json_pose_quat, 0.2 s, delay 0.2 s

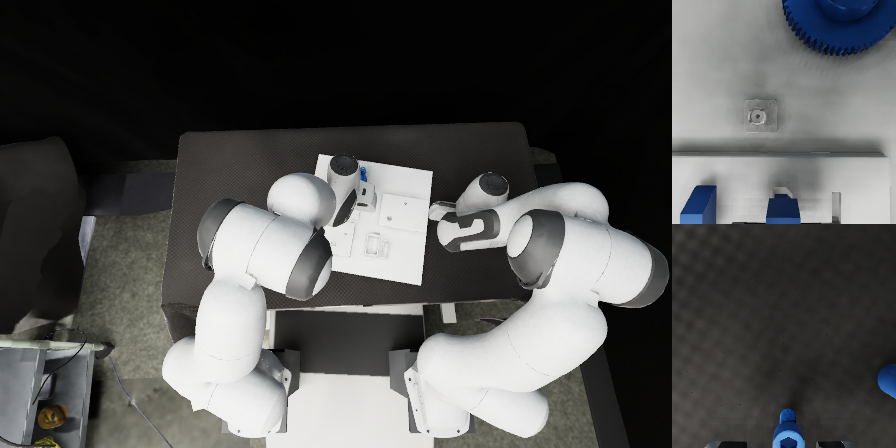R 438 -343 36, -1 1 -100, -17 -99 -1, 28. L 489 12 41, -1 0 -100, -17 -98 0, 12. Camera 48 29 1173, 32 0 -95, 0 -100 0
{"right": {"position": [0.438, -0.343, 0.036], "rotation": [0.005, -0.996, 0.085, 0.005], "gripper": 0.028}, "left": {"position": [0.489, 0.012, 0.041], "rotation": [0.001, 0.996, -0.087, -0.005], "gripper": 0.012}}

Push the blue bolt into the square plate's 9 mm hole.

{"right": {"position": [0.440, -0.346, 0.031], "rotation": [0.000, -0.996, 0.089, -0.001]}, "left": {"gripper": 0.000}}
